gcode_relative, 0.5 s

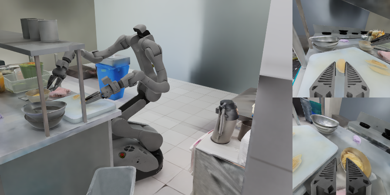R 604 43 104, 59 52 -62, 78 -56 28, 38. L 426 333 68, 92 -14 -36, -13 -99 5, 38. Base. Camera 845 1946 683, -45 -83 -34, -88 48 0

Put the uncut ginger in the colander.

T1 G91 G1 X20.4 Y17.6 Z-32.5 A0.0 B0.0 C0.0 S39.4
T2 G91 G1 X43.5 Y21.5 Z47.7 A1.2 B0.8 C2.3 S0.0
